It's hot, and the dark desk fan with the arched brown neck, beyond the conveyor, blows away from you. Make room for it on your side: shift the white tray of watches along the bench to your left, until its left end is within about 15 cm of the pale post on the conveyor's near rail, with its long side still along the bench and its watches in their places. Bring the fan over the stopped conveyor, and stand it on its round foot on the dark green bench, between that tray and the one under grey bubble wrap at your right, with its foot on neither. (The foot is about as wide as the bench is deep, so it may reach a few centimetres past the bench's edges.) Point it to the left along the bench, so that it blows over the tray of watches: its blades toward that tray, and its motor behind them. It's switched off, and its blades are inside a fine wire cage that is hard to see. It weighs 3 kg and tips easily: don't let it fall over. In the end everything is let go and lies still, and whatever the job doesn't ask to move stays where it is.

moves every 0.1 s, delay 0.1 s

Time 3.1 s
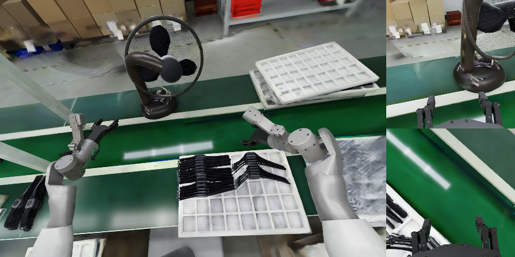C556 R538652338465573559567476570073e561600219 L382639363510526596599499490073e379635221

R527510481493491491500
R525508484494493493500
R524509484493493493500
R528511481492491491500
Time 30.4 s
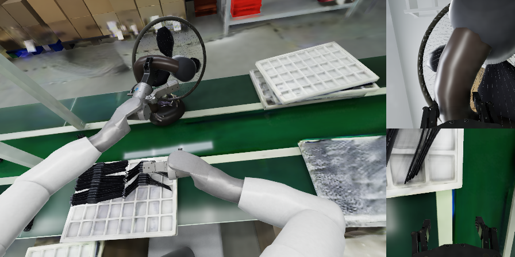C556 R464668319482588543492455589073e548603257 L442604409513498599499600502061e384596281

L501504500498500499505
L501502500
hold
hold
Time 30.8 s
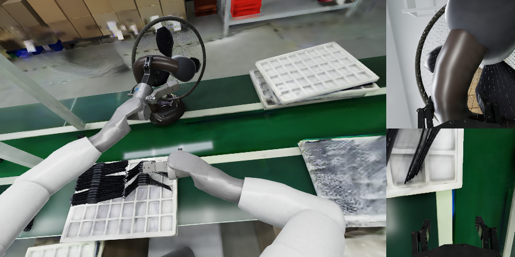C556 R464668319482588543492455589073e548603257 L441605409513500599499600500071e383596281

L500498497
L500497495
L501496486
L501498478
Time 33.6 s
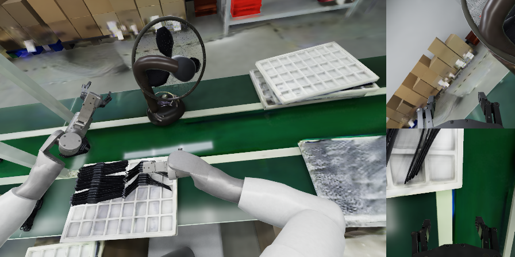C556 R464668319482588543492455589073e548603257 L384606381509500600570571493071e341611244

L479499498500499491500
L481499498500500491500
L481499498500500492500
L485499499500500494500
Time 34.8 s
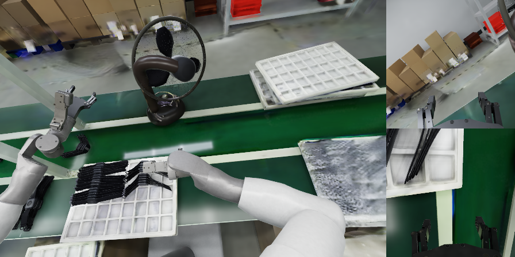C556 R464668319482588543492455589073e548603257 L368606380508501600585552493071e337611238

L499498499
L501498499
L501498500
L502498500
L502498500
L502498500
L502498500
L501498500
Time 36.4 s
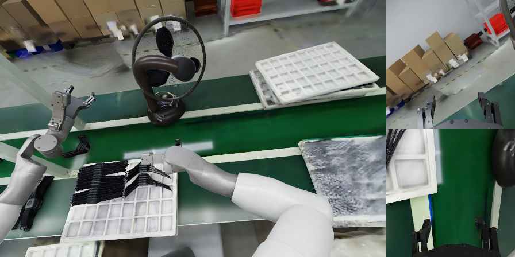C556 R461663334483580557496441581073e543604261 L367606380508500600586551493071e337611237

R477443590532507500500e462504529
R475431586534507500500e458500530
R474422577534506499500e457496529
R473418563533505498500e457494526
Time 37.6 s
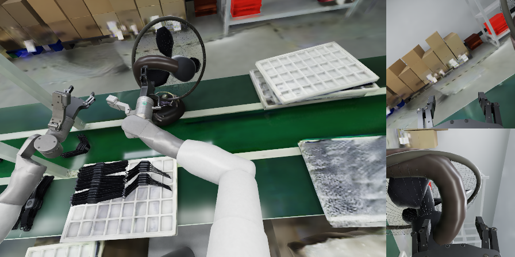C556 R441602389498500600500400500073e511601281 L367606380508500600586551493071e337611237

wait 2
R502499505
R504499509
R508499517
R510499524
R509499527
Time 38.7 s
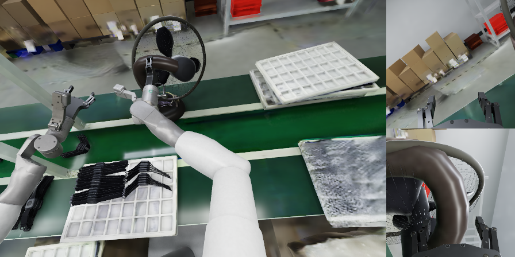C556 R445601402498499600500400499073e507599283 L367606380508500600586551493071e337611237

R501503512
R500499508
R500499507
R499500507
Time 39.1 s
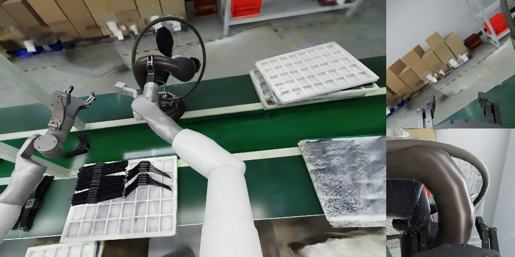C556 R445602406498500600500400500073e504599283 L367606380508500600586551493071e337611237

R499499508
R499499506
R500499505500501500460
R500500504500501500460
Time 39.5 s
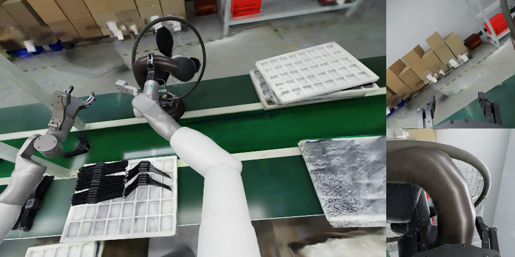C556 R445602408498500600500400500067e502598284 L367606380508500600586551493071e337611237

R499499503500500500460
R499498502500499500460
R500498501500499500460
R500498500500500500460
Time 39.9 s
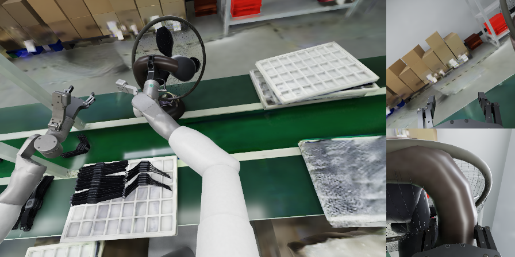C556 R445603409499500600500400500054e501598284 L367606380508500600586551493071e337611237

hold
hold
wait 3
R499494500
R499490500
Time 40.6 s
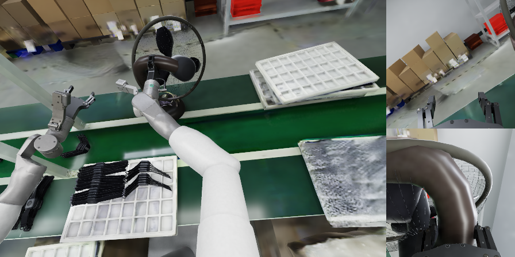C556 R445603409499501600500400501054e501597284 L367606380508500600586551493071e337611237

R499490500
R499491500
R499491501
R499491501
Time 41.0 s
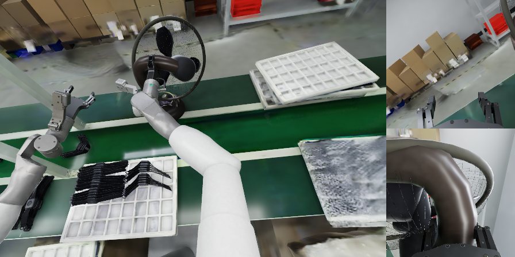C556 R445603409499502600500400502053e501597285 L367606380508500600586551493072e337611237

R499491501
R499491501
R499491501
R499492501
R499492501
R499492500
R499493500
R499493500
R499493500
R499494500
R499494500
R499494500
R499494500
R499494500
R499494500
R499494500
R499494500
R499494500
R499489500
R499484500
R499474498
R498465496504499501490
R496460492506499501490
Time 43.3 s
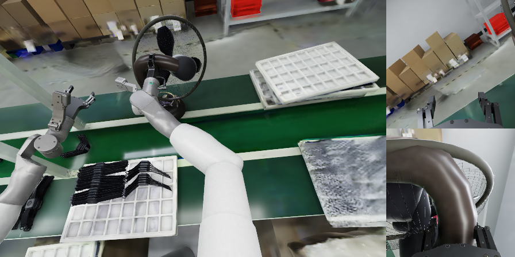C556 R446600409499504600500400504054e503596285 L367606380508500600586551493071e337611237

R496460488506499500490
R497472486505499500490
R498482488504500500490
R499489490503500499490
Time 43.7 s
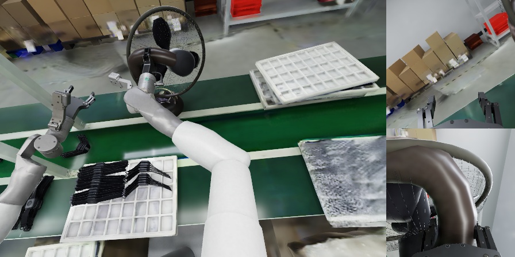C556 R445591405499500600501400500054e507594286 L367606380508500600586551493072e337611237

R499493491
R500493493
R500492493503500500490
R499491493504500500490e501508496
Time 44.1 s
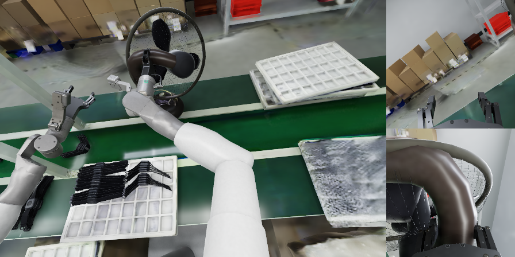C556 R445592402499501600500400501054e509594285 L367606380508500600586551493072e337611237

R499491493504500500490e500509495
R500492496
R500492497
R500490499
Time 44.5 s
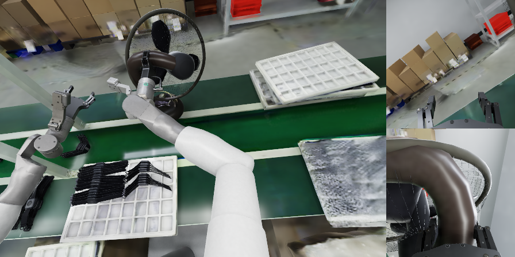C556 R445592400498500600500400500054e509597284 L367606380508500600586551493072e337611237

R501489500
R501489500
R501489500
R501489500
R501489500
R501489500
R501489500
R501489500
R501489500
R501489500
R503489499
R505489497502499500490
R511490494502498500490
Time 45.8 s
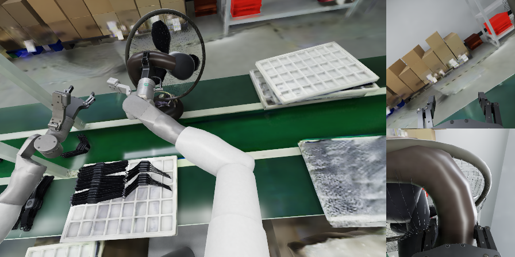C556 R445592399498500600500400500054e511597284 L367606380508500600586551493072e337611237

R514491492502496500490
R520492489503495501490
R524492487502495501490e532510483
R528492484502494501490
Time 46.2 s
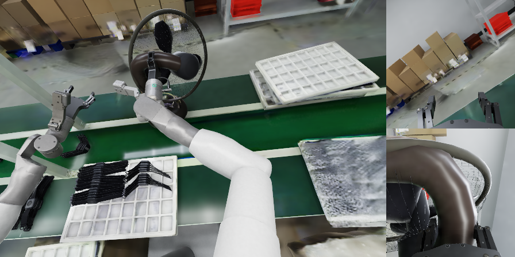C556 R451592396491500600499400500054e521598281 L367606380508500600586551493072e337611237

R531490482502493501490
R533489481503493502490
R532488481503493502490
R530486480503493502490
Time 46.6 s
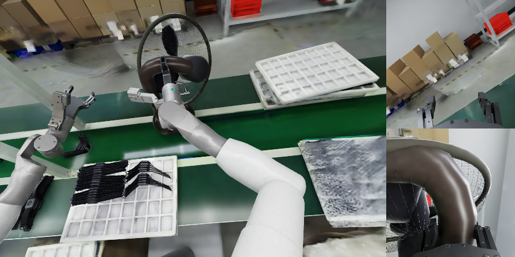C556 R461593388480501598499400501054e536599271 L367606380508500600586551493072e337611237

R531485479503494502490
R531486479503494502490
R530486479503493502490
R530486477503493502490
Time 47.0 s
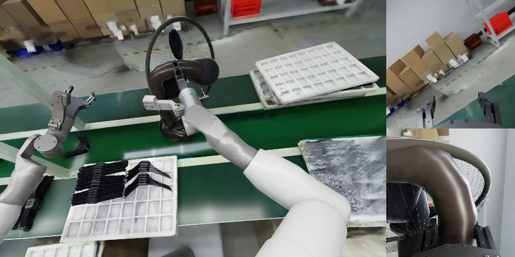C556 R472593380469502595499400502054e550596260 L367606380508500600586551493072e337611237

R529486476503494502490
R528487476503494502490
R527487476503493501490
R526487475503493501490
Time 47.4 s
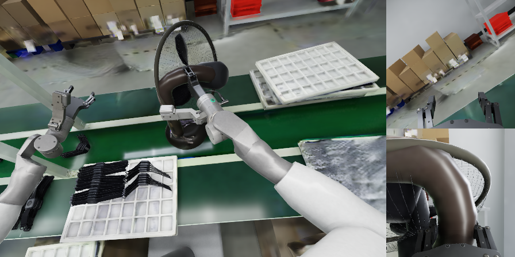C556 R481593369459501591499400501054e562589248 L367606380508500600586551493072e337611237

R526488475503494502490
R525488475502494502490
R524489474502493502490
R522490474502493502490
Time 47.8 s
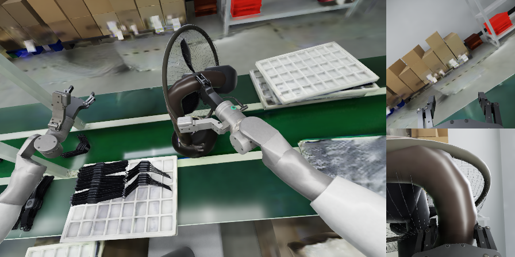C556 R490593358449501586499400500054e569576236 L367606380508500600586551493072e337611237

R522491474502494502490
R522490474501494502490
R521492473501494502490
R520495472500494502490
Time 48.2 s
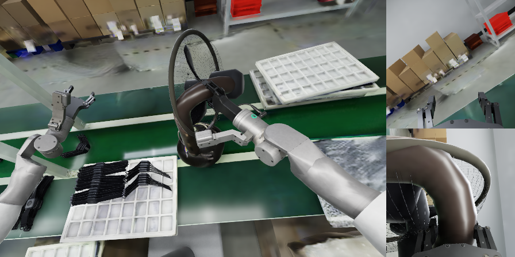C556 R497591346439499579499400499054e572561228 L367606380508500600586551493072e337611237

R519497472499494502490
R518496473500494502490
R518495473500494502490
R519494474500495502490
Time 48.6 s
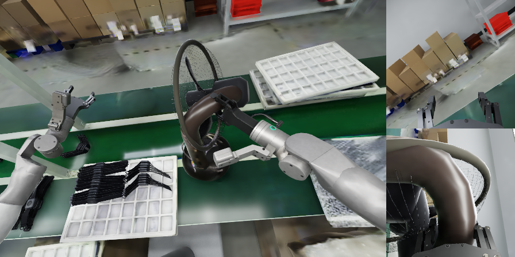C556 R502591332430500571499400499054e571547222 L367606380508500600586551493072e337611237

R519495474500495502490
R518496475500496502490
R517496475499496503490
R516496476499497503490
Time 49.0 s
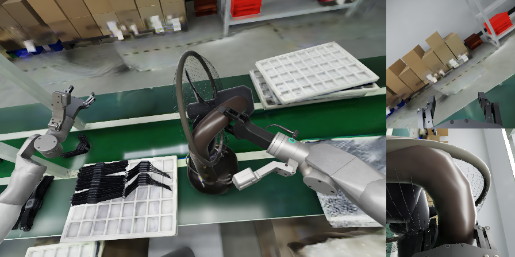C556 R506592319422501562498400499054e569538219 L367606380508500600586551493072e337611237

R514497477499497503490
R513498481500498503490e498497490
R512498483500499503490e499500489
R511499490501501504490
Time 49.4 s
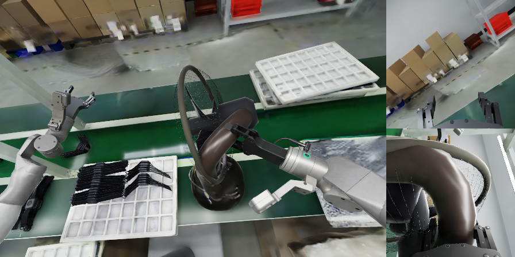C556 R508594307417502555497400501054e568534216 L367606380508500600586551493072e337611237

R510500495501502504490
R509505500501502504490
R508509504500503503490
R509509504499503503490
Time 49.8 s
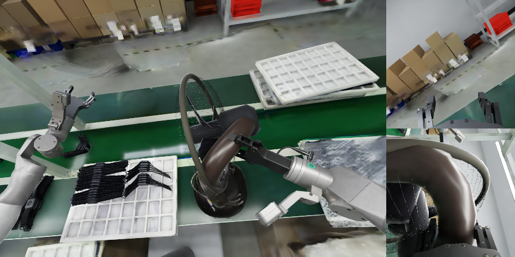C556 R509597302415501553498400499054e568536215 L367606380508500600586551493072e337611237

R510508502499503503490e504511499
R512508499499503503490e503509496
R513505499499503503490
R515505498499503502490
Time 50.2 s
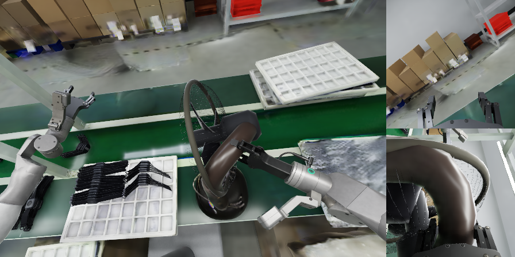C556 R511602301415501553499400499054e569540215 L367606380508500600586551493072e337611237

R515506497499504501490
R514506498498504501490
R513506498498503501490
R512506498498503501490e501504495
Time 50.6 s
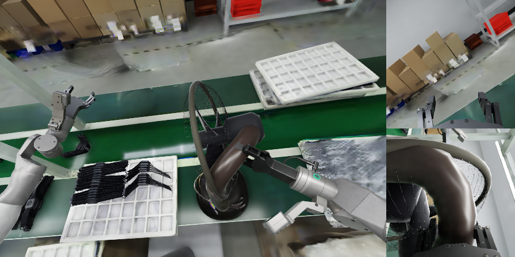C556 R514603298415500553499400498054e569540215 L367606380508500600586551493072e337611237

R511506499498503501490e501504494
R509505500498503500490
R509506500497503500490
R510507499497503500490
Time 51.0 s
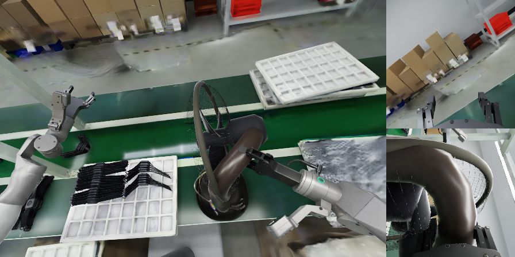C556 R516604297416499554499400498053e569541213 L367606380508500600586551493072e337611237

R508506500498502500490
R507505501498502500490
R507505502497503500490
R506505502497503500490
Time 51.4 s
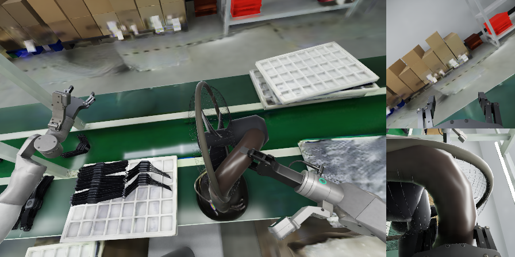C556 R517604296416499553499400498053e569541213 L367606380508500600586551493072e337611237

R506505502497503500490
R506505502497503501490
R505505502497502501490
R504505501
R502505500
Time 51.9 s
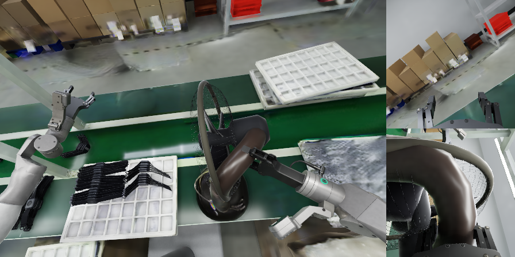C556 R518604297416499555501400499053e569541213 L367606380508500600586551493072e337611237

R502505499
R501505499
R501504499
R501504499
R501504499
R501504499
R501504499
R501504499
R501504499
R501504499
R500504499499500499520
